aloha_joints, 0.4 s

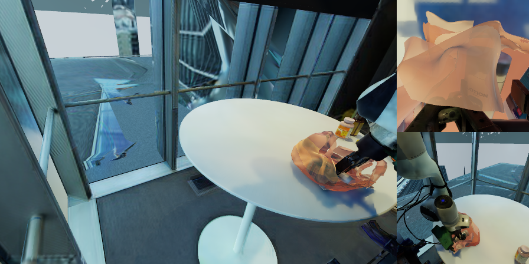R joints -46 21 37 -152 57 184 -68, 438 -96 28, 30 12 -95, -1 99 12, 57. Camera 226 562 449, 76 -41 -51, -44 -89 6
[-0.798, 0.366, 0.640, -2.645, 0.991, 3.217, -1.190, 0.65]

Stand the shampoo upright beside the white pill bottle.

[-0.864, 0.433, 0.701, -2.621, 1.024, 3.248, -1.253, 0.15]
